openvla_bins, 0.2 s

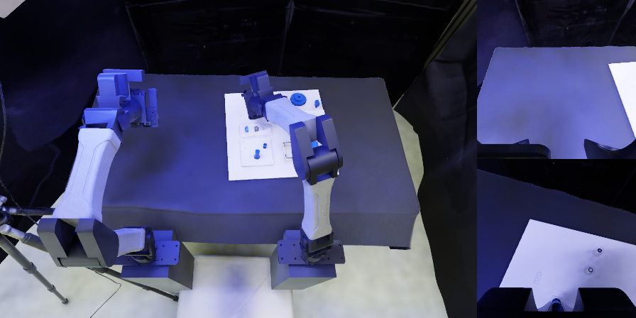R 54 -165 1068, -22 -22 95, 95 -29 15, 10. L -278 -118 844, 0 -34 94, 100 2 1, 73. Camera 917, 0 -47 -88

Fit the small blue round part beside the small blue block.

128 128 128 128 128 128 0 128 128 128 128 128 128 253
